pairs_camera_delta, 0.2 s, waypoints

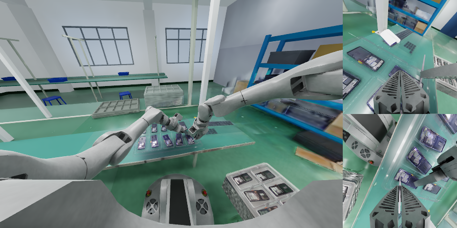R 187 180 748, 2 63 77, -61 -60 51, 7. L 141 166 817, 69 46 56, 57 12 -81, 0. Base. Camera 586, -2 -86 -50

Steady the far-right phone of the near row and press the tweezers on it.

R: position x=+0 y=+2 z=+0 rotation rx=-0.2 ry=-0.1 rz=-0.1 grip=-7 | base forward=+0 left=+0 turn_left=+0.0
